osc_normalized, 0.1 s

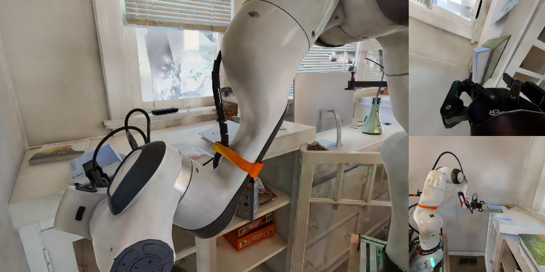R 612 277 23, 90 -42 -14, -25 -22 -94, 87. Camera 127 547 277, 55 -79 -27, -82 -57 -3

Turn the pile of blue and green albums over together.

[0.012, -0.005, -0.001, 0.000, 0.000, 0.000, -0.99]
